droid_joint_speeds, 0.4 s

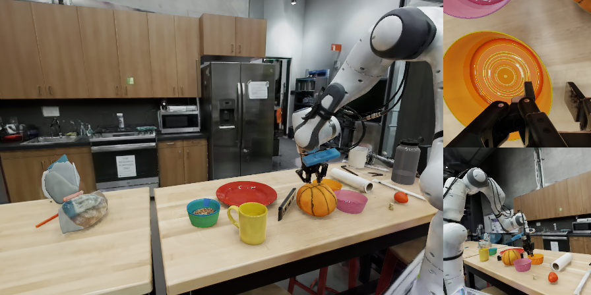R joints -13 12 -8 -130 -19 140 25, 474 -225 44, -13 -22 -97, 49 83 -25, 36. Camera -43 649 451, 79 -57 -24, -59 -81 -1

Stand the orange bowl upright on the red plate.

[-0.01, -0.01, 0.01, -0.01, 0.00, 0.01, 0.00, 1.00]
